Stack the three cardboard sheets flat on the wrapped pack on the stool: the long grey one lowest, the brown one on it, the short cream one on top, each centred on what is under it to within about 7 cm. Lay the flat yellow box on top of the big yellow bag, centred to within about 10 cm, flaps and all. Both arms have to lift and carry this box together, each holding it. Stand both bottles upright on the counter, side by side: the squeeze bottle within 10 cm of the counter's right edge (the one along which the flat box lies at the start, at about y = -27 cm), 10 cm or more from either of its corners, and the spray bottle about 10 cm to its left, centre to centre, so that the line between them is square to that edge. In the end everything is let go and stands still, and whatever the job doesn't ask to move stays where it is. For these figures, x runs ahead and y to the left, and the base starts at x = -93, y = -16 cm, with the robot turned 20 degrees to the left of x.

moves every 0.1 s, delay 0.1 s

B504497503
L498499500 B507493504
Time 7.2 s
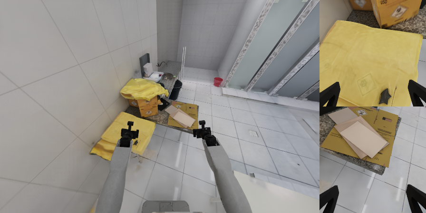C543 R587674368507560580599485503089e583648217 L440676366489560579598518500089e451648215 E500544

R501498500 L497499500 B511490505
L498500500 B513487505
L498500500 B514487505
L498500500 B515486505
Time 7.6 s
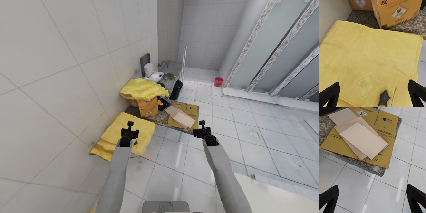C543 R586678365507560580599485503089e581651213 L439679364489560579598518500089e450651212 E500544

B515487505
B515486505
B515486505
B514486505
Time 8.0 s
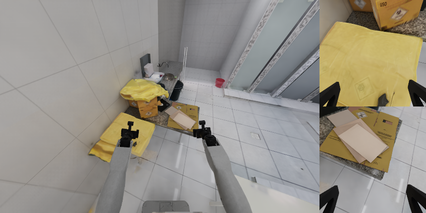C544 R584680366507560580599485502089e579654214 L437682365489560579598518500089e447654213 E500544

B514486505
B514487505
B515487506
B515487506
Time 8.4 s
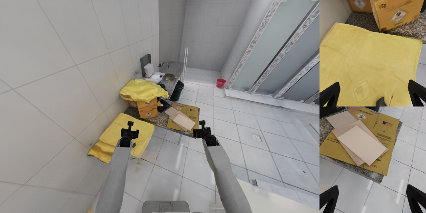C543 R586677369507560580599485503089e582650217 L439678367489560579598518500089e450650215 E500544

B515487505
B515486505
B514486505
B514486505
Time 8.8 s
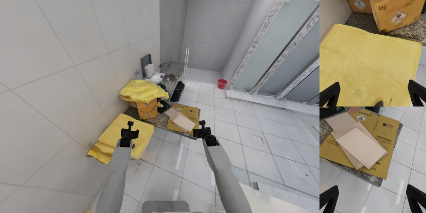C544 R583681366507560580599485502089e578655215 L436683365489560579598518500089e446655213 E500544

B514486505
B515487505
B515487505
B515487505
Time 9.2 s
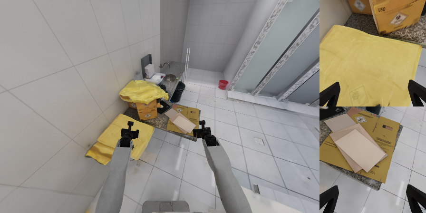C544 R590680368507560580599485502089e584653216 L443681368490560579598518499089e453653216 E500544

B515486505
B514486505
B514486506
B514486506
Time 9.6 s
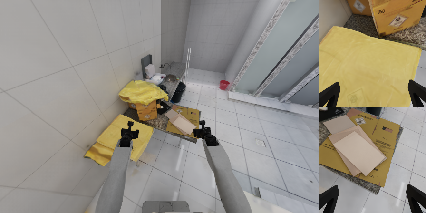C544 R587680364507560580599485503089e582653212 L439681362489560579598518500089e450653211 E500544

B515487505
B515487505
B515487505
B515486505
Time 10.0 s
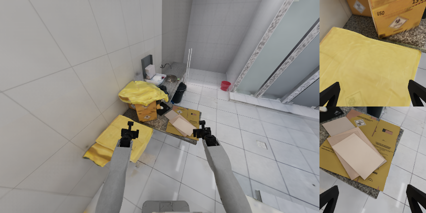C545 R585684368506560580599485504089e581657216 L437685365488560579598518501089e449657213 E500544

B514486505
B514486505
B514486505
B515486505
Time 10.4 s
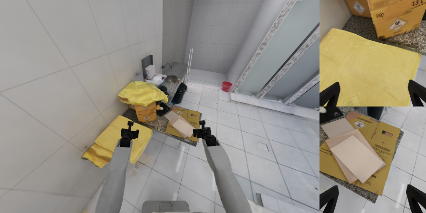C544 R587684364507560580599485502089e581658212 L439686363489560579598518500089e449658211 E500544

B515486506
B515487506
B515487505
B514487505
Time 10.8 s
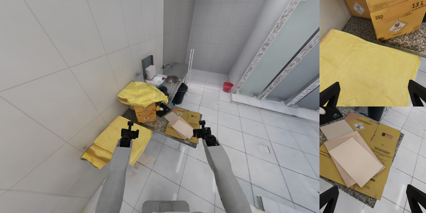C544 R586681366507560580599485503089e582655214 L439683364489560579598518500089e450655212 E500544

B514486505
B514486505
B515486505
B515486505
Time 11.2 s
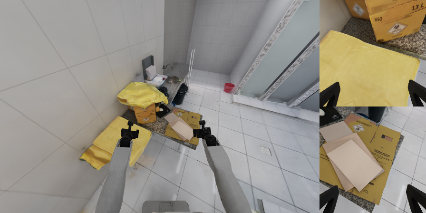C544 R586683366507560580599485503089e581656214 L438684364489560579598518500089e449656212 E500544

B515486505
B514486505
B514487506
B514487506
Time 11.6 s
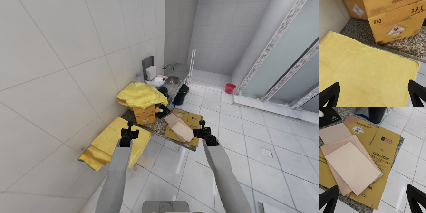C544 R583681369507560580599485503089e578655217 L435683367489560579598518500089e446655215 E500544

B514487505
B515486505
B515486505
B515486505
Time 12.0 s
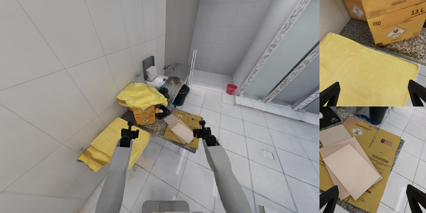C545 R583683363508560580599485501089e576657211 L436684363490560580598518499089e445657211 E500544

B515486505
B514486506
B514487506
B514487505
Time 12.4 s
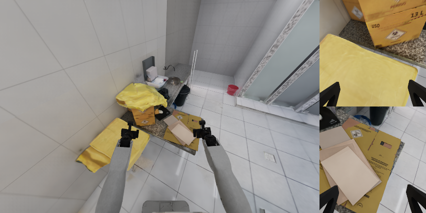C544 R588680370507560580599485503089e583654218 L441682369489560579598518500089e451654217 E500544

B514487505
B515486505
B515486505
B515486505
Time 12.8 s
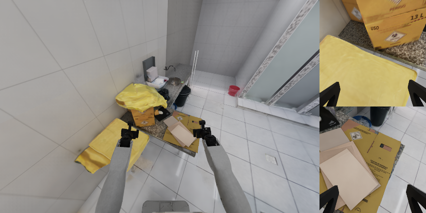C544 R585682370507560580599485502089e579656218 L437684369489560579598518499089e447656217 E500544

B515486505
B514486505
B514486506
B514487506
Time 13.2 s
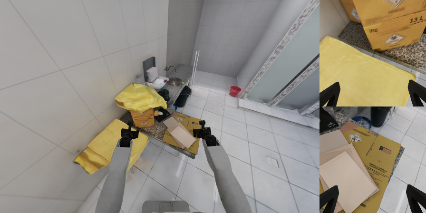C544 R590680365508560580599485502089e583654213 L443682365490560579598518499089e452654213 E500544

B514487505
B514487505
B515486505
B515486505
